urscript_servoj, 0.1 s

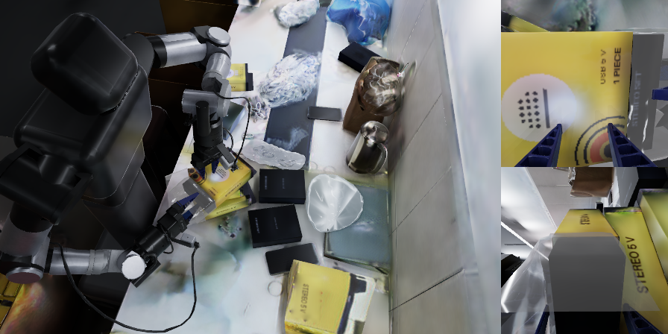R joints 22 -20 24 -99 -125 49 -130, 208 15 141, 54 84 0, 0 -1 -100, 63. L joints -52 59 -51 -138 72 85 37, 227 94 185, 2 -26 -97, -53 -82 21, 42. Camera 491 -474 1159, -11 54 -84, 98 21 0
servoj([0.3847, -0.3574, 0.4191, -1.7265, -2.1897, 0.8522, -2.2656]) # right
rq_move(99) # right
servoj([-0.9060, 1.0318, -0.8826, -2.4025, 1.2504, 1.4869, 0.6496]) # left
rq_move(150) # left

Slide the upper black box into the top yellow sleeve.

servoj([0.4221, -0.3860, 0.3879, -1.7346, -2.2181, 0.8942, -2.2836]) # right
rq_move(102) # right
